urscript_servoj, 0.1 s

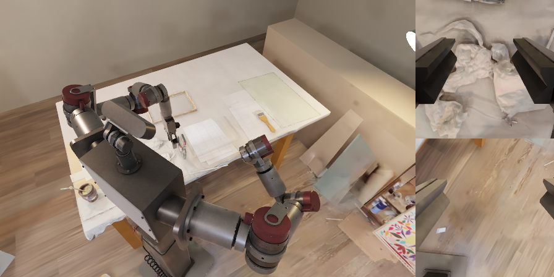R joints 158 -73 -127 -100 32 123 48, 453 -233 124, 52 -5 -85, 11 -99 12, 72. L joints 16 81 -31 -105 -80 116 -80, 286 202 146, 0 -1 -100, -42 -91 1, 48. Camera -220 -413 1154, 50 37 -78, 60 -80 0
servoj([2.7558, -1.2674, -2.2117, -1.7403, 0.5634, 2.1392, 0.8306]) # right
rq_move(32) # right
servoj([0.2733, 1.4082, -0.5400, -1.8410, -1.3886, 2.0221, -1.3957]) # left
rq_move(106) # left

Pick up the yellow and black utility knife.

servoj([2.7699, -1.4374, -2.2444, -1.5476, 0.3753, 2.0378, 0.8988]) # right
rq_move(42) # right
servoj([0.2290, 1.5460, -0.4750, -1.7025, -1.3555, 1.9704, -1.3327]) # left
rq_move(128) # left
